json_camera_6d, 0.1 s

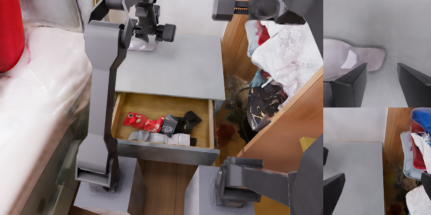R 206 -224 463, 9 -28 95, 99 9 -7, 86. L -37 -263 779, 9 26 96, 97 19 -14, 34. Camera 879, 0 -55 -84
{"right": {"position": [0.206, -0.224, 0.463], "rotation": [0.067, -0.954, -0.291, 0.994, 0.090, -0.067], "gripper": 0.086}, "left": {"position": [-0.037, -0.263, 0.779], "rotation": [0.223, -0.946, 0.237, 0.971, 0.194, -0.141], "gripper": 0.034}}

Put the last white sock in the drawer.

{"right": {"position": [0.206, -0.224, 0.463], "rotation": [0.067, -0.954, -0.291, 0.994, 0.090, -0.067], "gripper": 0.086}, "left": {"position": [-0.037, -0.262, 0.783], "rotation": [0.223, -0.946, 0.236, 0.971, 0.194, -0.141], "gripper": 0.034}}
